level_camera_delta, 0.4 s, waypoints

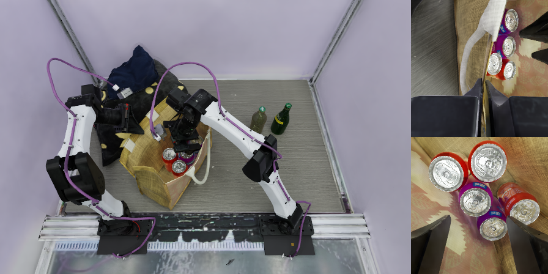R -81 789 436, -41 90 -15, -40 -3 91, 78. L -245 761 480, 75 60 27, 66 -63 -41, 4. Camera 971, 0 86 51, 100 0 0

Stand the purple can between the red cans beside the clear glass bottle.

R497514495499498497501 L499500500500500500496
